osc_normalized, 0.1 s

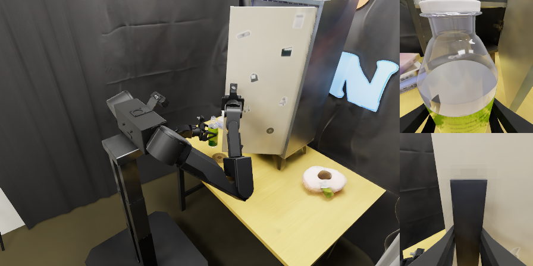R 561 -89 505, 69 73 1, 73 -69 0, 29. L 580 56 206, 87 -47 -16, -48 -88 -1, 58. Base. Camera -247 -845 1035, 52 64 -56, 78 -62 0

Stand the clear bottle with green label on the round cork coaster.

[0.079, 0.086, 0.001, 0.003, -0.005, -0.099, 1.00, -0.040, 0.001, -0.061, -0.008, 0.007, -0.002, -0.06, 0.000, 0.000, 0.000]
